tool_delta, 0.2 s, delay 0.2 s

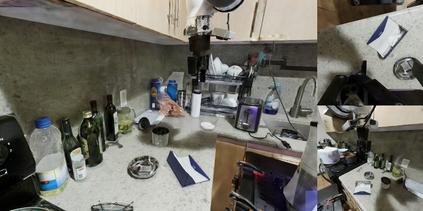R 156 98 585, 10 100 1, -57 6 -82, 72. Camera 485, 1 31 95, 100 -2 0

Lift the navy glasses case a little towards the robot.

R458511637463511537479
